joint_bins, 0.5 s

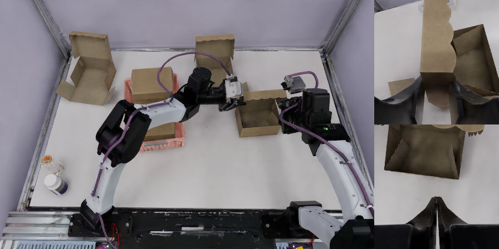R joints 3 60 48 -30 -8 -7, 297 -269 170, 73 18 -66, 24 -97 0, 2. L joints -40 126 87 25 41 28, 397 -158 145, 14 -97 -18, -95 -8 -30, 27. Camera -175 11 956, 50 2 -87, 1 -100 -2

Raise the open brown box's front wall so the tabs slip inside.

110 166 166 114 91 89 6 119 124 101 158 114 168 68
